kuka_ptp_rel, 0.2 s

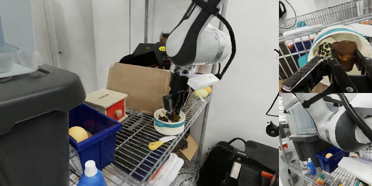R joints -18 40 -3 -110 9 154 -17, 597 -218 71, 9 1 -100, 18 98 3, 35. Camera 351 325 377, 57 -74 -35, -79 -61 2

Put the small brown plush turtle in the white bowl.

PTP_REL {A1 0.10, A2 -0.10, A3 -0.06, A4 -0.15, A5 0.11, A6 0.00, A7 0.35}
GRIP(53.5)
